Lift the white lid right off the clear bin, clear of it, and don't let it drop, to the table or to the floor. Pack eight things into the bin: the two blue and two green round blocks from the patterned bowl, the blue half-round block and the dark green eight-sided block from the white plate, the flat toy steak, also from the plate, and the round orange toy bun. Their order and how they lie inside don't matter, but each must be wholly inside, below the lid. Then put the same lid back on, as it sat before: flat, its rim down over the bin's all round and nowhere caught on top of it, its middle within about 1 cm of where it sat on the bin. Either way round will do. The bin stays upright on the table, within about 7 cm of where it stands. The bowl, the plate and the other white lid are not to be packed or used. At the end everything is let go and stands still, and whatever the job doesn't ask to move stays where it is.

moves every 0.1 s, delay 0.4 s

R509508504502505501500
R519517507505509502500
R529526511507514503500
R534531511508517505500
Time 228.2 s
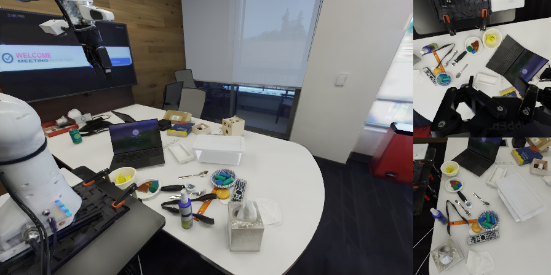C527 R401521410499599515425489565087e342469296

R531529510508516505500
R531529512509517505500
R532528513509518505500
R528525511508517505500
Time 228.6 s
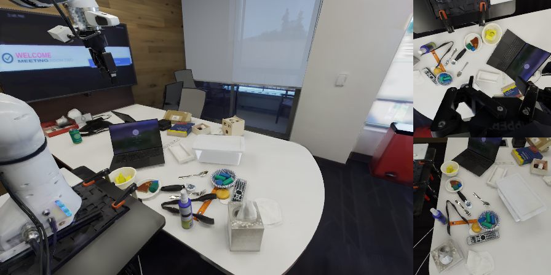C527 R406525412500598519430486570087e342468297

R530526511508517505500
R532528512509518505500
R530525511509516505500
R531528511509517505500
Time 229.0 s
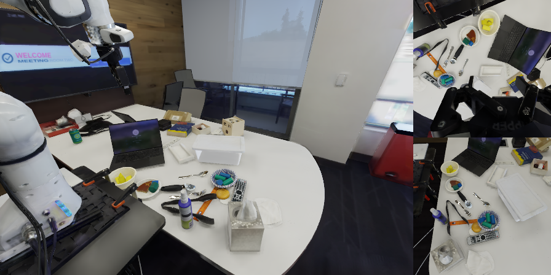C527 R417535416500596528443477579087e343464302

R533528512509518505500
R531526511508517505500
R532528511507517505500
R535529512508518505500
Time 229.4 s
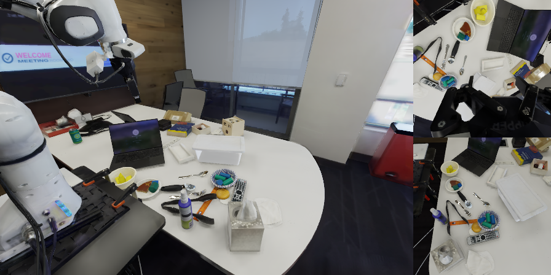C527 R424542419501594535455469584087e346461307

R532526511507516505500
R532528512508516505500
R532529515509516505500
R529526514508514504500
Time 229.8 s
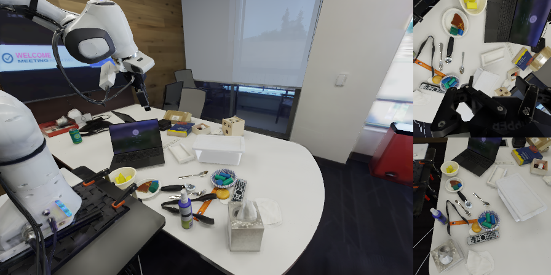C527 R435551423504590543472459587087e353456314

R531529514507514504500
R534529515508514504500
R534525515507513503500
R537527515507513503500
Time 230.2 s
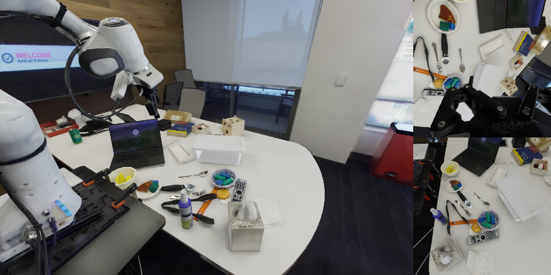C527 R443558425508587549487452587087e362452321

R538526516506513502500
R537524515506513501500
R530516512503509500500
R528513511502507499500e509501545
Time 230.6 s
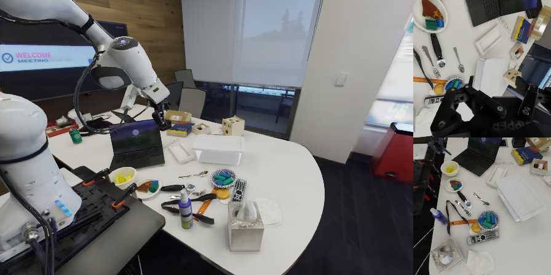C527 R451567428512582555505444583087e376450330

R525510510502506499500
R522510510504506499500
R519509510504505500500
R518507509503504500500
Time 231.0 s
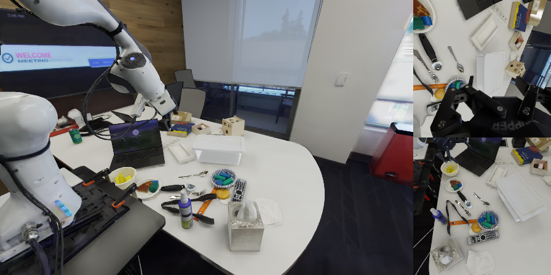C527 R457574431515580558516440578087e383450340

R516506508503503500500
R515504507503503499500
R514504507503503499500
R513504507503503500500
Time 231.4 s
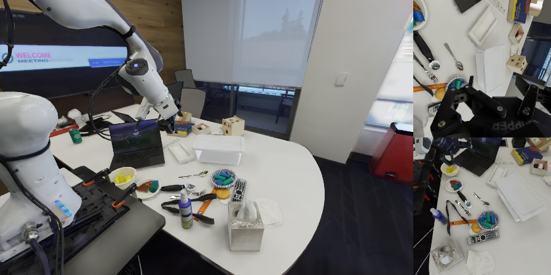C527 R462577433519579559522438576087e384450350

R511502506503501500500
R509500505
R507499504
R506497504
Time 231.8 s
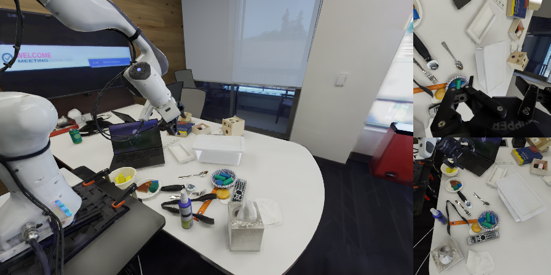C527 R465579433521578559525438574087e385451355

R505497503
R505496503
R504497502
R503498502
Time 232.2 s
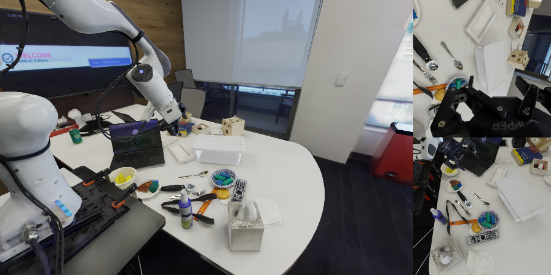C527 R466580434521578559526438574087e385451358

hold
hold
hold
hold
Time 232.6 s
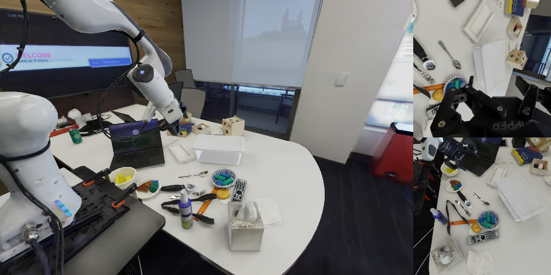C527 R467580435521577560526436572087e385452358

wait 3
R504510507504501498468
R509520514508501497468
R516531520511501495471
R522539521511501494480
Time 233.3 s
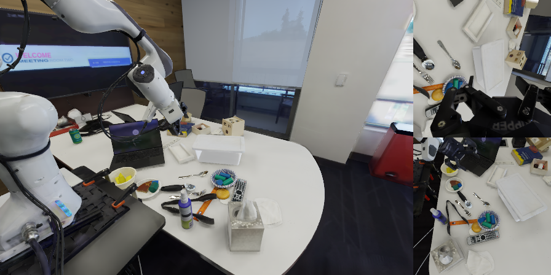C527 R467580435521577561525436572087e385452359

R527544521511501493489
R522536512506501495500
R521538512507501495500
R520537516509501496500
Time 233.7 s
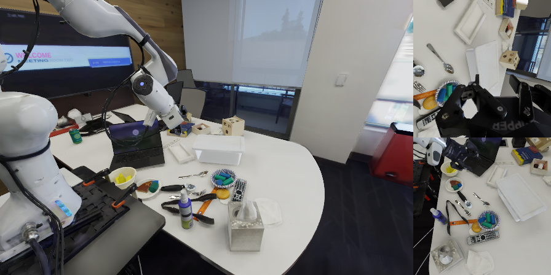C527 R468584441524567570524426563057e386455367

R520540520512501495500
R515536514508501497500
R513541514508501497500
R512542517509500497500
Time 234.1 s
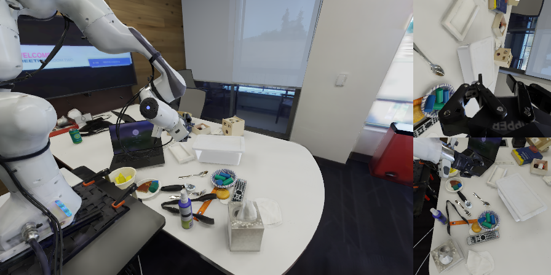C527 R474592446528559576520419555055e389461382

R513545520512500497500
R510539514508500499500
R509544512508500499500
R508545514509500498500e534544516
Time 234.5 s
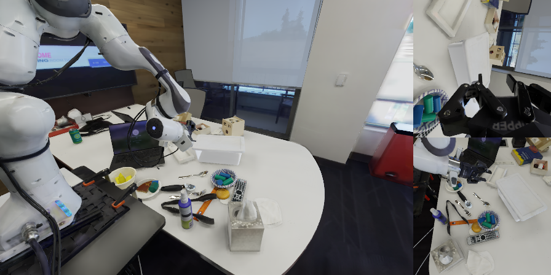C527 R479601453533546583515411543055e394473395

R508547516510500497500e538546511
R506541511508501499500
R505538508506501499500
R503533507505500500500
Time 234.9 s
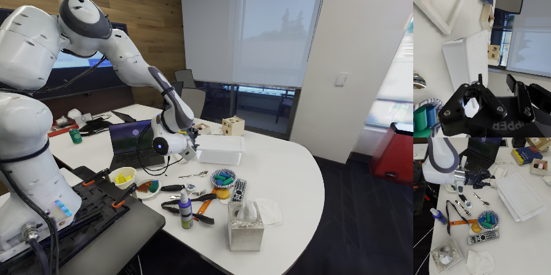C527 R483610457534537586511407535055e399484403

R500529508505500500500e530524494
R499526508505500500500e532520489
R500522505505500501500
R501517503504501501500
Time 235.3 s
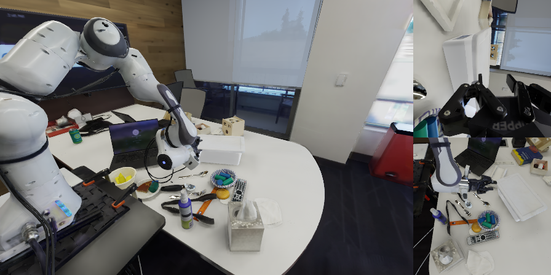C527 R485621460536528589506404528055e407495406

R499515503503500501500
R495515504503500502500e524508485
R494515505503500502500e525507483
R495514503503500502500
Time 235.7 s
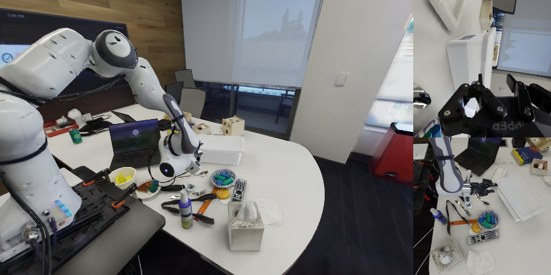C527 R487628462537523590503403524055e414502405

R496511501502499502500
R494508501502498503500
R491506503501498504500e514500488
R490505503501498504500e512498489
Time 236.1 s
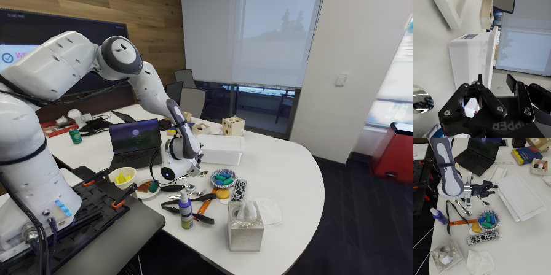C527 R487631463538521590501402522055e418505404

R490504502501498504500
R491503501500498504500
R493502500500498503500
R495501500
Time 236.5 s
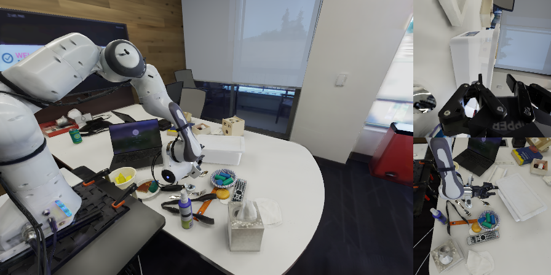C527 R488632463538519590500402521055e420506402

R498500500
hold
hold
R499498500
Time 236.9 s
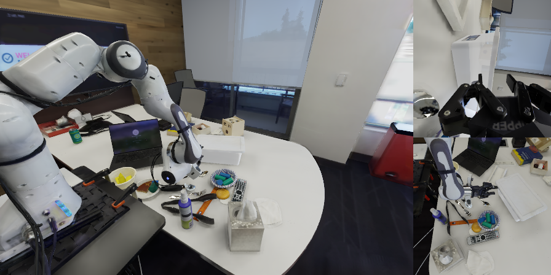C527 R486633464536519591502402520055e423506400

R499498500
hold
hold
hold
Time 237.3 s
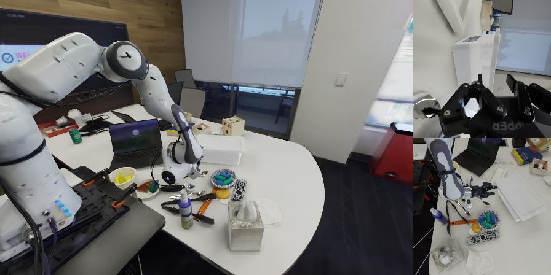C527 R486633464536520591503402520055e423506399

R498500499
hold
hold
hold
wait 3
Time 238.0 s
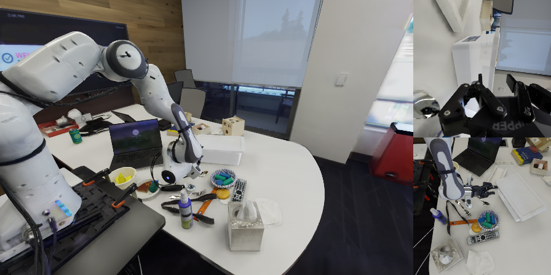C527 R486633464536520591503402521055e423506399

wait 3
R503501507
R505502512
R507503516
R507504514e509505493
R508506513e512506491
R509507511
R512506508
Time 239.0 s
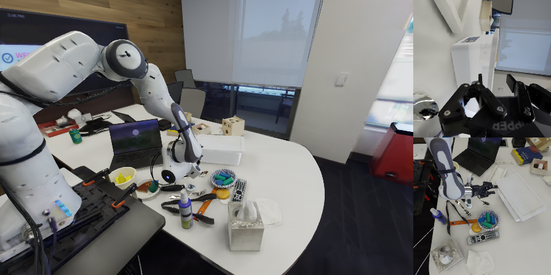C527 R486632465535520591503402520055e423506399

R513506508
R512507509e514509489
R510509509e516510488
R510508506
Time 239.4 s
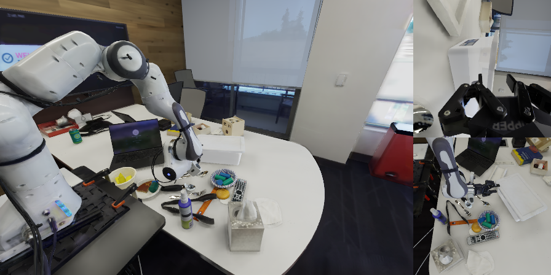C527 R486632469535520591503402520055e424506399

R511508502
R509508500
R507509500
R506509501
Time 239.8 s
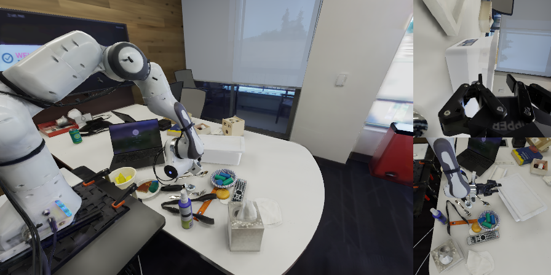C527 R487632472535520591503402521055e426506397

R506509501
R506508501
R505507500
R503505500
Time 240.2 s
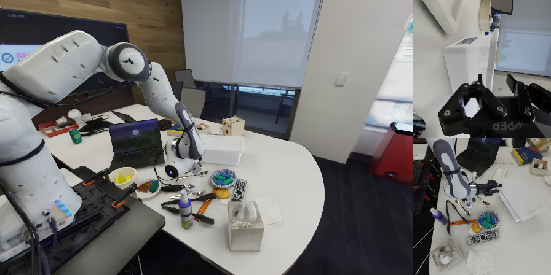C527 R488632472536520591503402521055e427506396

R501503500
hold
R499499501
R499498500
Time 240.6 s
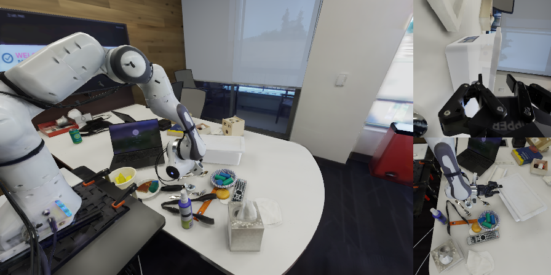C527 R489634472536520591503402520055e428508395

R499498500
R499498500
R499498500
R499498500
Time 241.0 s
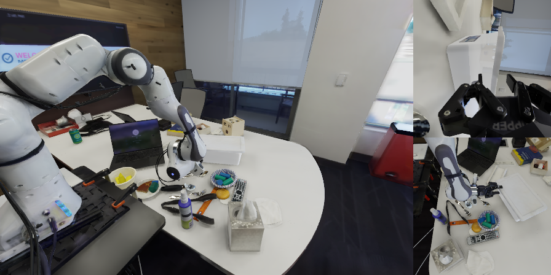C527 R489635472536520591503402520055e429509395

R499498500
R499498500
R499498499
R499498499
R499498499
R499498499
R499498499
R499498499
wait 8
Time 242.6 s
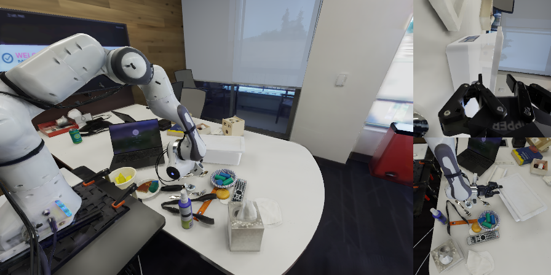C527 R489634472536520591503402520055e428508395

R500501501500500500460
R500501501500500500460
R500501501500500500460
R500501500500500500460
R501501500500500500465
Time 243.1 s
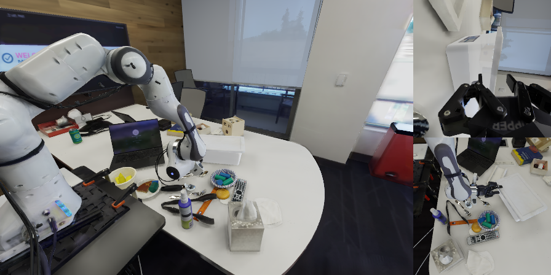C527 R489634472536520591503402520052e428508395

R501501500500500500475
R501501500500500500484
R501501500500500500486
R501501500500500500486
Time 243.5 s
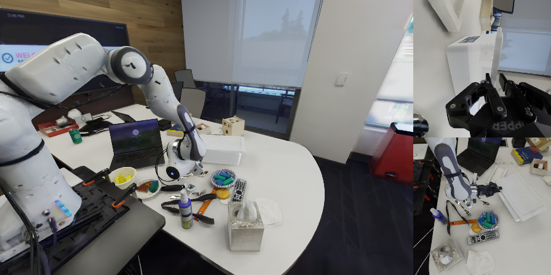C527 R489634472536520591503402520016e428508395

R501501500500500500487
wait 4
R500488500
R500475500
R501455504496500501490
R500438508491500502490
R499429517485500504490e469428485
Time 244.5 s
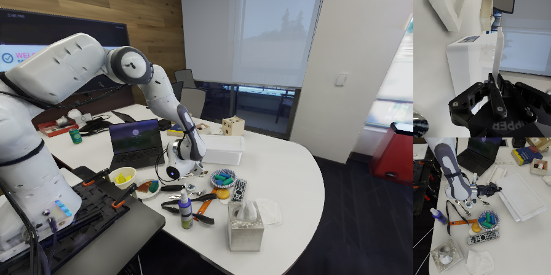C527 R489634472536520591503402521013e428507395

R497423524482500505490e462428486
R496438533483501505490
R496456539485501505490
R498477544487500505490
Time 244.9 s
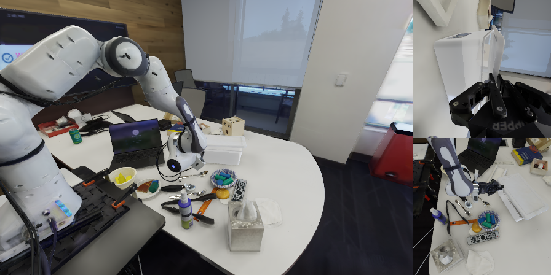C527 R492623474536526589502404528011e424498394

R503496547489500505490
R508508549490500504490
R512515551491501504490
R514522552491501504490
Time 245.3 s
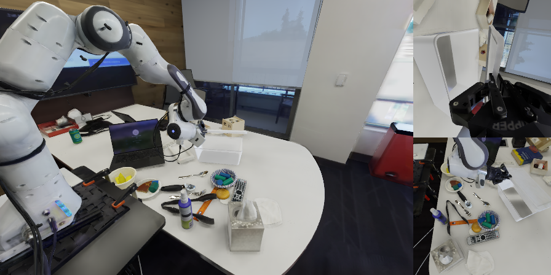C527 R491606485535543583505411545011e415486394

R515525553491502503490
R515523546493502503490
R514527540495503502490
R514531534496503502490
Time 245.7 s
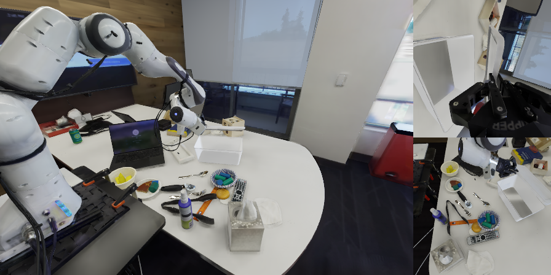C527 R491605496533552578506416554011e413489398

R514537526498503502490
R513540521500503502490
R511531514501503502490
R510528509501503501490
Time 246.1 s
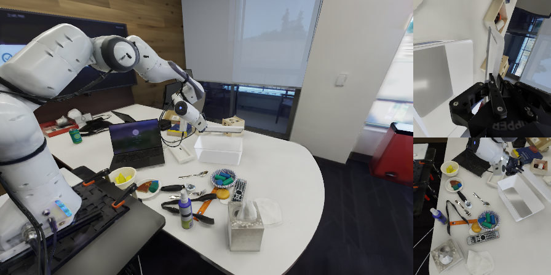C527 R493611507532560574507421561011e413501405

R509524507501503501490
R508520506502503501490
R507519505502503501490
R506517505502503501490
